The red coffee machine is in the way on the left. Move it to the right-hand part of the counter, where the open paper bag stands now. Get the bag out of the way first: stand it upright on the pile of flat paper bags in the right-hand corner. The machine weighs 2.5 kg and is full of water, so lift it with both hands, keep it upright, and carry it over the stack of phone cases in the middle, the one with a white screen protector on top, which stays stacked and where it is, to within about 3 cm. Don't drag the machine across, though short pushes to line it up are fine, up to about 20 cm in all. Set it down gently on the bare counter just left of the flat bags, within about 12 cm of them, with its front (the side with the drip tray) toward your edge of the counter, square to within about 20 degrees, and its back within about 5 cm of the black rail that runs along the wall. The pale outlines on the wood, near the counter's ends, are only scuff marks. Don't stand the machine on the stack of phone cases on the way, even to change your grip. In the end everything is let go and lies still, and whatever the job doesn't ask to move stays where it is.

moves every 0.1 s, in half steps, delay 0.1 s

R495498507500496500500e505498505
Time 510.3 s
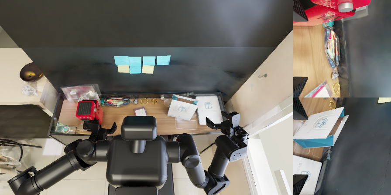C561 R606752362470557576593501536108e589766266 L436787363513556582599500484108e370716253

R478494530502486498500e522496521
R454488558503470495500e543490540
R433482577501456494500e562480561
R418482584498448490500e575468575
R404486582498442486500e578454583
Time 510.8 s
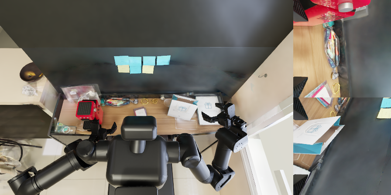C561 R593749376452559565579496562108e599761276 L436787363513556582599500484108e370716253

R402494574493442481500e579440587
R410504561488444478500e575426589
R424514546484450476500e568414582
R446524531482458475500e558408570
R471530519481466473500e548406557
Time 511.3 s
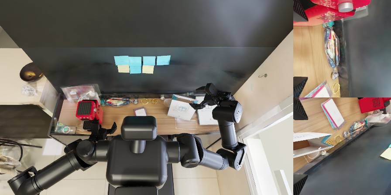C561 R572751390441575531540493591108e616743296 L436787363513556582599500484108e370716253

R492532511482474475500e535412545
R505528505482482478500e525424532
R512522502487490484500e518442522
R511512502493494491500e510464511
R506506501e503486506
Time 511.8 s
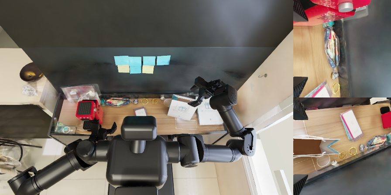C561 R572757392451586513525500597108e623727304 L436787363513556582599500484108e370716253

hold
hold
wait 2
R492510501500502500494
R484518502500502500494
R478522501500500500488
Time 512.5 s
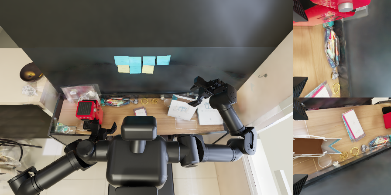C561 R571759392452587513526500597105e623725305 L436787363513556582599500484108e370716253

R478522501500500500489e502490502
R480522501500500500492e504488501
R492526499498500498488
R496530499498500500488
R498530498500500500488
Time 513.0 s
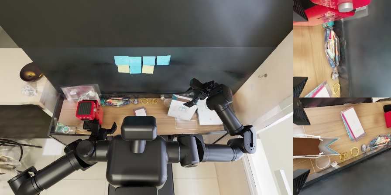C561 R568765393452587513526500597087e623726305 L436787363513556582599500484108e370716253

R500532498500500500491
R500528498500500500495
R500528500
R500526500
R500516498498500500494
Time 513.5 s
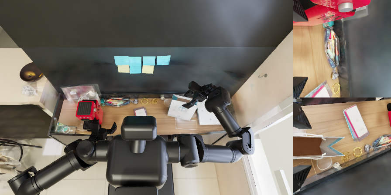C561 R568772393452587513526500597078e623728303 L436787363513556582599500484108e370716253

R500506500498500500494
R500500502500500500488
R500500500500500502488
R500500500500500502488
R500500500500502500488
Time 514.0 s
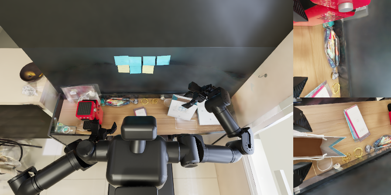C561 R568773393452587513526501597063e623729303 L436787363513556582599500484108e370716253

R500500500502500500488
R498498500502500500488
R500500500500500500488
R500500500500500500488
R500502500500500500488
